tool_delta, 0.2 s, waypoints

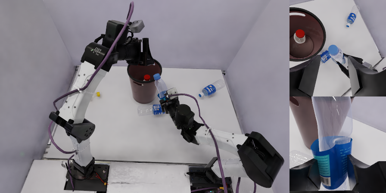R 119 677 461, -34 9 94, 91 -22 35, 40. L 14 454 506, 64 46 61, 77 -40 -50, 56. Camera 874, 1 82 57, 100 -1 0

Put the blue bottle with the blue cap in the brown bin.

R542485509506526492481 L493502501499497499500
